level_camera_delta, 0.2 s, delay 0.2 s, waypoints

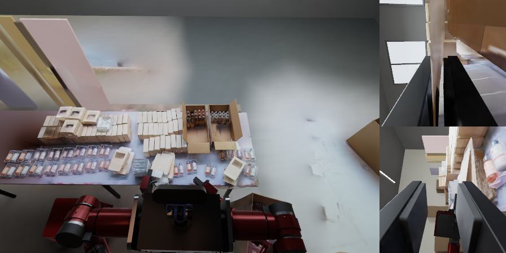R 47 1239 398, -74 0 67, 0 100 0, 22. L -253 1300 475, 9 10 99, 0 100 -10, 3. Camera 1373, 1 84 54, 100 -1 0

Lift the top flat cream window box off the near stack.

R502501499500500500501 L495501476501500500499
